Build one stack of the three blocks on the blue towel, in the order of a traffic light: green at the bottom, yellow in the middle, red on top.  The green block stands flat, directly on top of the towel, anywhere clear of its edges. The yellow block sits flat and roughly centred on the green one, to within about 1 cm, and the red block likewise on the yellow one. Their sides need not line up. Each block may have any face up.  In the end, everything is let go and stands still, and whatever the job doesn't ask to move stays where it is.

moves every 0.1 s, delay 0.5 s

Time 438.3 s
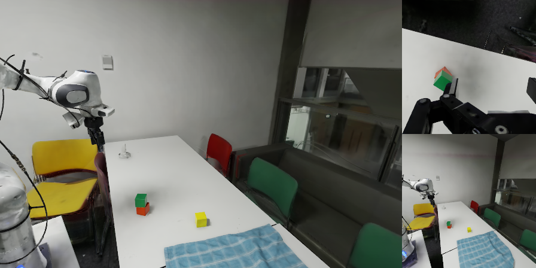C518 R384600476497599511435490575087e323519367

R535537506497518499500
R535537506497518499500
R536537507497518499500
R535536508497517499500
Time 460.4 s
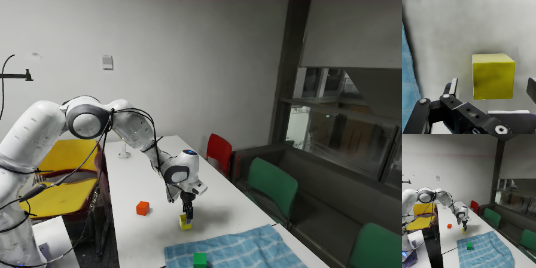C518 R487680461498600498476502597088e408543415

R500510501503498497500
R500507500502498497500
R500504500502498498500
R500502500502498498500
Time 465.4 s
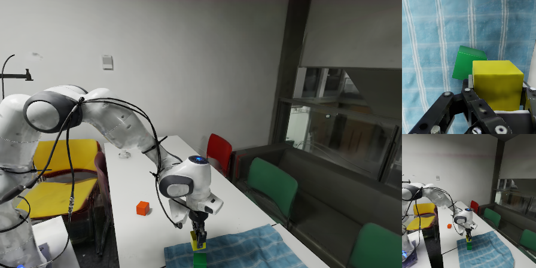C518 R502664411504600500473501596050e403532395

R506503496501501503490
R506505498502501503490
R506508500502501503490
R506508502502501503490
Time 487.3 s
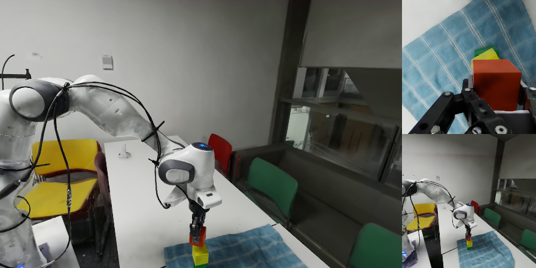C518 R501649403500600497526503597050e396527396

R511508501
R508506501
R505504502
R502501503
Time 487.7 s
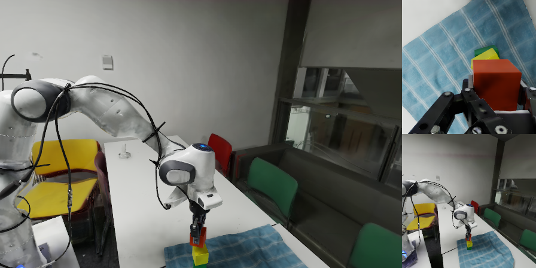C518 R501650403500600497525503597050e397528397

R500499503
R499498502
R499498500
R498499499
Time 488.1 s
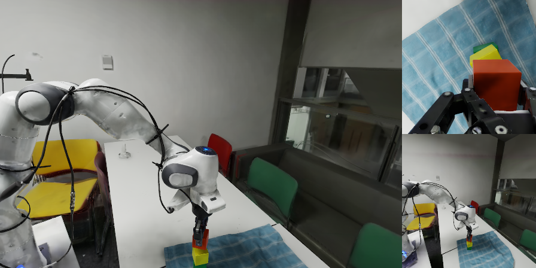C518 R504652402500600499524501597050e399529397

R498499499
R498499500
R498499500
R498499500
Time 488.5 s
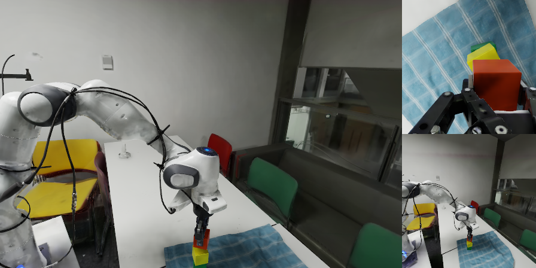C518 R504652403500600500524501597050e400530397

R498499500
R498499500
R498504500
R497508500
R497511500
R498513500
R499513500
R500514500
R501515500
R501514500
R502512500
R502509500
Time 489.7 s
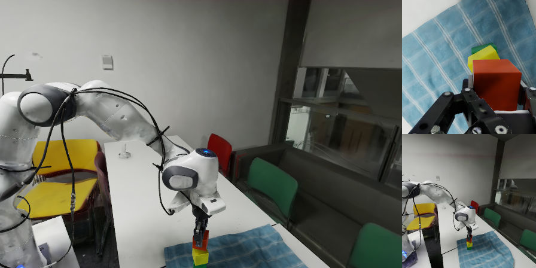C518 R503654403500600500524500597050e400530397

R502507500
R502506500
R502506500
R502506500
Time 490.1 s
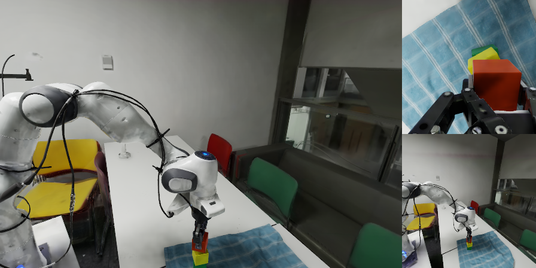C518 R503656403500600500524501597050e401531397

R501505500
R501502500
hold
hold
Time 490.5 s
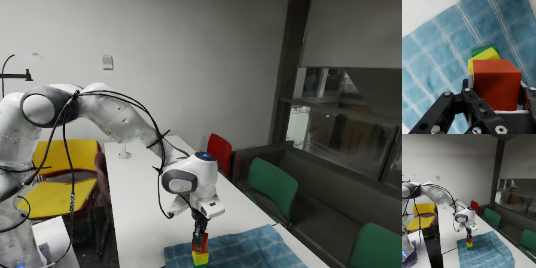C518 R503657403500600500524500597050e401531397

hold
hold
hold
hold
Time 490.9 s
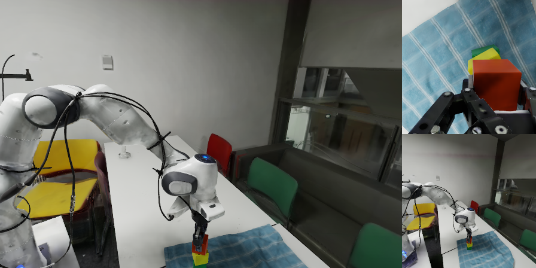C518 R503659403500600499524500597050e402532397

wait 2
R500499500500500500537
R500499500500500501537
R499499500500500501537
R499498500500500501529
R498487500500500501519
R498476500500500501509
R496464500
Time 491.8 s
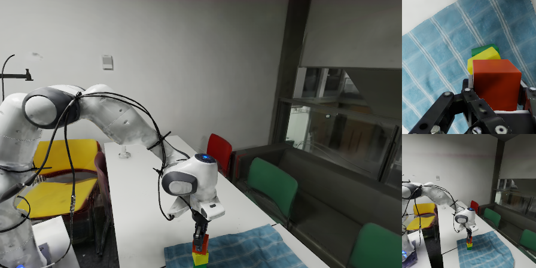C518 R504658403500600500524500597055e402532397

R492456499
R483455500
R475457501
R468465502
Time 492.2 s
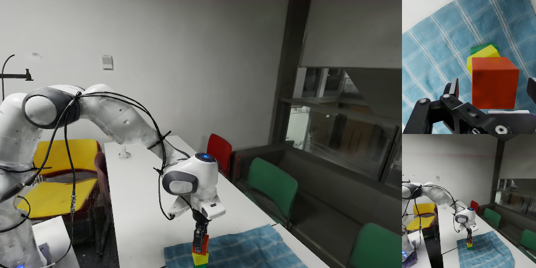C518 R505657403501600500524500597088e401531397

R462472503498500502500
R466484501498500502500
R473492498497501502500
R480498496497501503500
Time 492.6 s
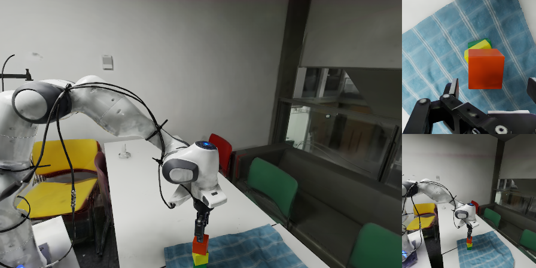C518 R505646404502600501524499597088e397527396

R485501495497501503500
R487502495497501502500
R488501495497501502500
R490500496497501501500
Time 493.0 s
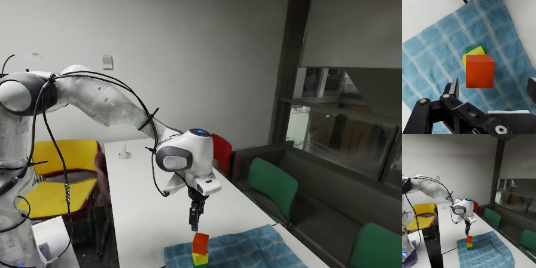C518 R500637406502600502523497597088e390523395

R493498497
R496498498
R498498499
R500500499
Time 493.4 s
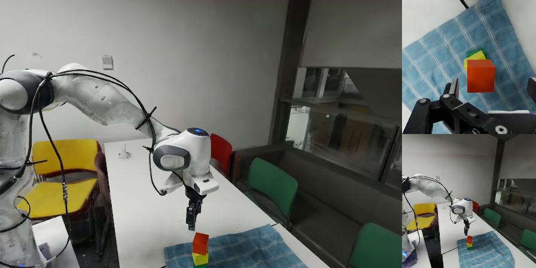C518 R497637406501600502523498597088e388522395

hold
hold
R502501500
R502501500
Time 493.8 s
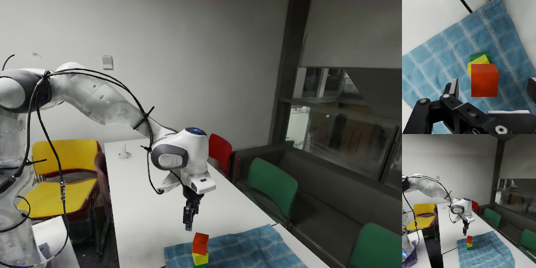C518 R495637405500600500524500597088e387521395

R502501500
R502501500
R502501500
R502501500
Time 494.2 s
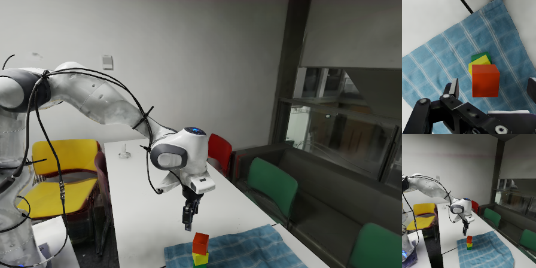C518 R495637405500600500524500597088e386521395

R502501500
R502501500
R502501500
R502501500
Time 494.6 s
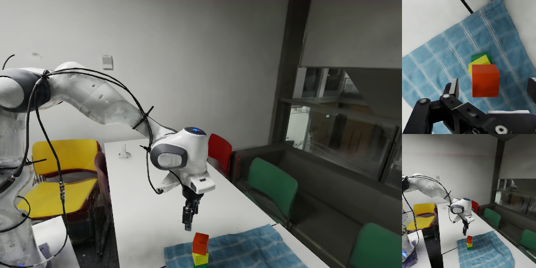C518 R495637405500600500524500597088e386521395

R502501500
R502501500
R502501500
R502500500
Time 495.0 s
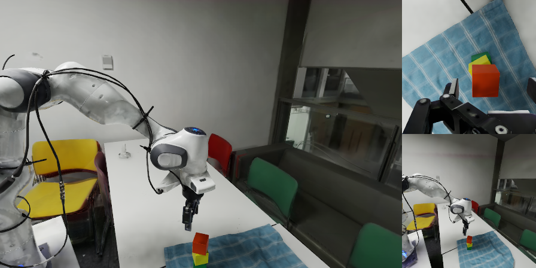C518 R495637405500600500524500597088e386521395

R502500501
R502500501
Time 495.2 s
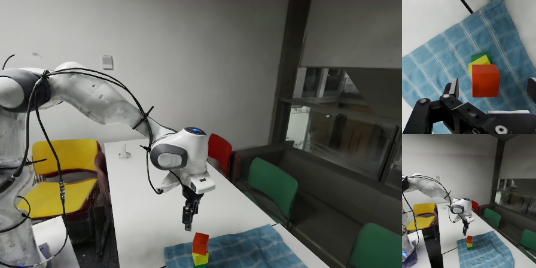C518 R495637405500600500524500597088e386521395

done
